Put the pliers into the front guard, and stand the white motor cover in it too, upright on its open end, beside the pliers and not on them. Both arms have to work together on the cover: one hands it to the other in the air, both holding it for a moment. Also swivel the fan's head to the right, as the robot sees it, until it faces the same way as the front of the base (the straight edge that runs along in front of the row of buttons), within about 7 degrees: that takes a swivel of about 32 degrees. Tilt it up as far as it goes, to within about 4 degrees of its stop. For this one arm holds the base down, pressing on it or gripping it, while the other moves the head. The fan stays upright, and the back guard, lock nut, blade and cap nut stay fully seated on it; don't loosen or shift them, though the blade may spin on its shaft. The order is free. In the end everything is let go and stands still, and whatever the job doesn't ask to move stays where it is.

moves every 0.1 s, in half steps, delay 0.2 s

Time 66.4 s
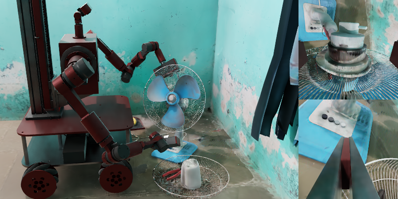C521 R533742685537561570593471477000e457691572 L540663748541578453583446483094e463655822

hold
R500500500500500500540
R500500500500500500540
R500500500500500500540
R500500500500500500540
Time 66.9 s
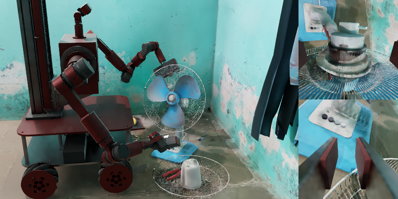C521 R533742685537561570593471477030e457691572 L540663748541578453583446483094e463655822

R500500500500500500536
R500500500500500500516
hold
hold
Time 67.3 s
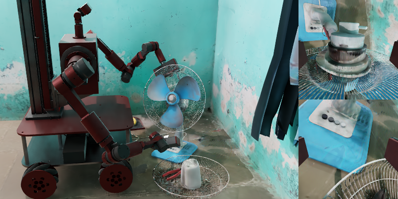C521 R533742685537561570593471477090e457691572 L540663748541578453583446483094e463655822

hold
hold
hold
hold
